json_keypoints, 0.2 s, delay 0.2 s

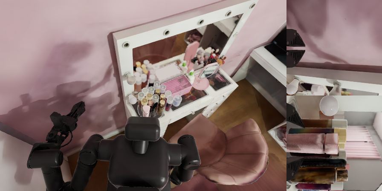R 337 -18 67, 97 -23 4, -23 -97 1, 64. L 267 356 378, 94 -22 -27, -23 -97 -1, 7. Camera -169 -7 1225, 52 0 -85, 4 -100 2
{"right": {"points": [220.0, 9.8, 61.5, 346.4, 22.9, 66.3, 327.0, -58.8, 66.9]}, "left": {"points": [154.3, 382.4, 410.4, 263.7, 342.8, 377.9, 269.9, 369.3, 378.0]}}

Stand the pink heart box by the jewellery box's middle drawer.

{"right": {"points": [252.7, 4.8, 64.1, 379.3, 13.2, 69.8, 357.0, -67.5, 70.2]}, "left": {"points": [154.4, 382.3, 410.4, 263.7, 342.7, 377.8, 269.9, 369.2, 377.9]}}
